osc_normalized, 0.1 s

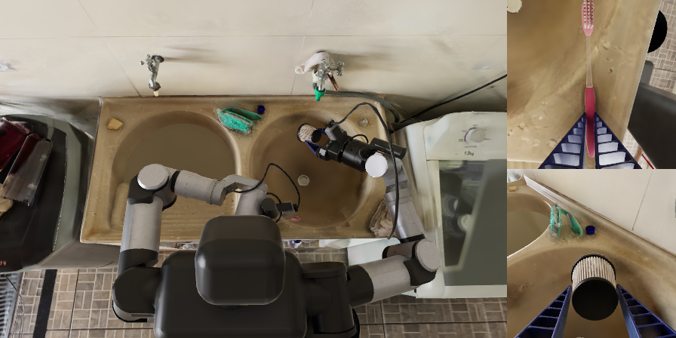R 497 -265 106, 59 65 -47, 74 -67 0, 59. L 198 -94 26, -7 -22 -97, -97 -19 12, 11. Camera 57 -43 1128, 30 -1 -95, -1 -100 1

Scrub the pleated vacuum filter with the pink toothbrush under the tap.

[0.000, 0.000, 0.000, 0.000, 0.000, 0.000, 0.23, 0.042, -0.005, 0.081, -0.019, 0.010, 0.019, 1.00]
